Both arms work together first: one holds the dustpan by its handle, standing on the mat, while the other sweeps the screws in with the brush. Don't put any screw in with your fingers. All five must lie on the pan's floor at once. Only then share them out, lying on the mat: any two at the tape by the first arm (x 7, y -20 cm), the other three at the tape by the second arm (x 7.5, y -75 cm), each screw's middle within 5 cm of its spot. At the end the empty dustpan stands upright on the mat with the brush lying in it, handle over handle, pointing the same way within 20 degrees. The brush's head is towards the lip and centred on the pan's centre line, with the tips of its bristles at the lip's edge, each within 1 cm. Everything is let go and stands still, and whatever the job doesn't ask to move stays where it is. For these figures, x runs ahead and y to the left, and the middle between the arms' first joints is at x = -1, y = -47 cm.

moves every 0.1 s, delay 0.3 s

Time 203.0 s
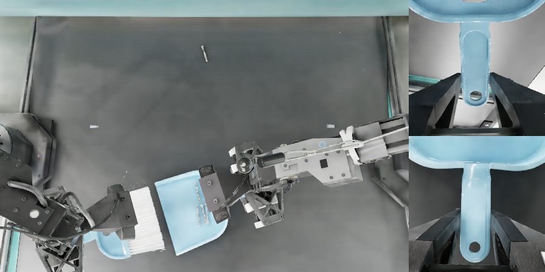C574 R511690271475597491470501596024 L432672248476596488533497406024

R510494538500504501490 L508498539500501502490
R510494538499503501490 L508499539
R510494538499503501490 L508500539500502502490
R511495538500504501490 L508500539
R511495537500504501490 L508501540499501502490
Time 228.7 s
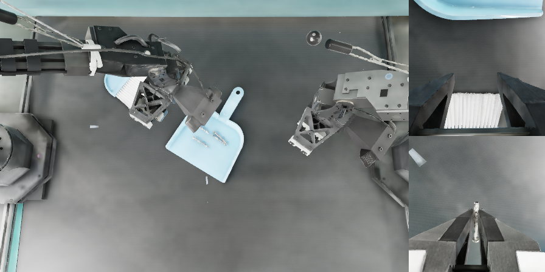C574 R554692303497600502435499424002 L477687314497600500445499416037

R525506503 L525493490
R525506503500503499499 L525492490
R521506502500503500499 L522491490500502497500
R517506501 L517491493500502497500
R514508500499502497499 L512490495500501497500
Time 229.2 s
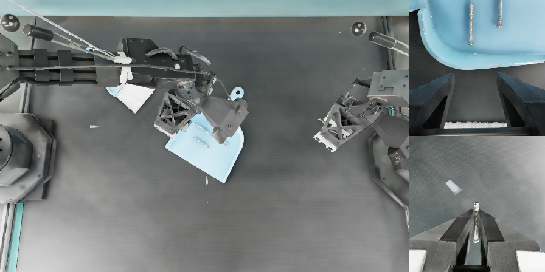C574 R564693305493600503433498426002 L487688310497600501445499416037

R513510500499502495499 L508490497
R512512500498502494499 L507490497
R512512500498502494499 L507490496501501497500
R512512500498502494499 L507490496501501497500
R512511499498501495499 L506489497501501497500
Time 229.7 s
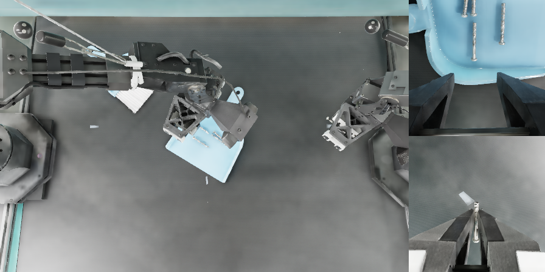C574 R567695305494600503431498427002 L489689309497600500445499417037

R510509499498501496499 L505491498
R509506499499501496499 L503492500
R508505499499501497499 L502493500
R507504499499501497499 L502493500
R507504499499501497499 L501495500
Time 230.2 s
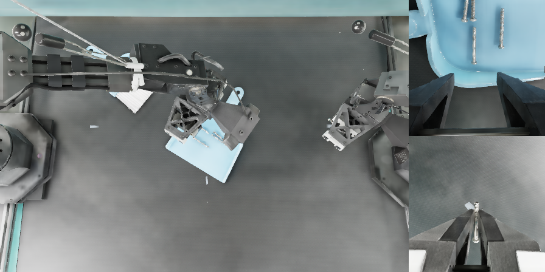C574 R569697306497600502431499428002 L491688308498600501444500417037

R507504499499501497499 L501498500
R506504499
R504503500
R502501500
hold
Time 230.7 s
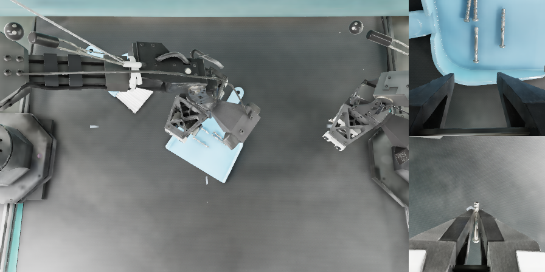C574 R570698305499600501430500428002 L491686308500600501444501417037

hold
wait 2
R501510500 L499512499500500498485
R501518501 L499522497500500497485
R501520500 L495526496500500498490
R500512500 L494527496500500501500
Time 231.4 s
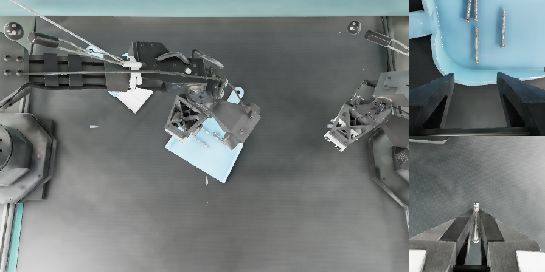C574 R571699305500600501430500429002 L492686308501600501444502417031

R500505500 L493525497499499504500
L492526499499499506500
L492524499499499506500
L493521499499500505500
L495519499499500504500
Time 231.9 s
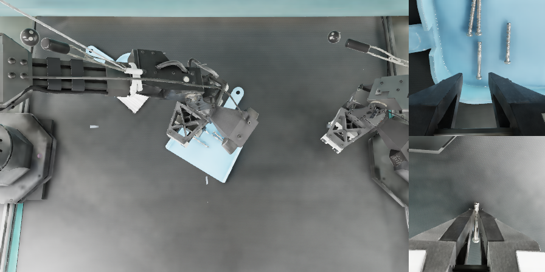C574 R571704306500600501430501429002 L493692307505600502444504417022

L496518499500500503500
L497517499
L498516499
L497514499
L496512499499500503500
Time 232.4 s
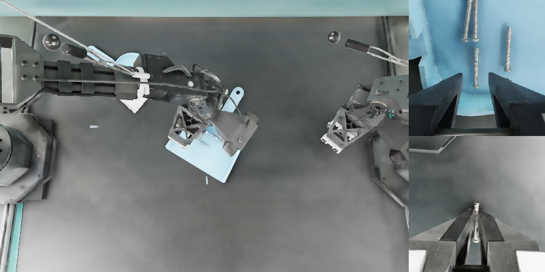C574 R571704306500600501430500429002 L492697307502600502444503417022

L496510500
L496509500
L497508499
L497508499
L497506501
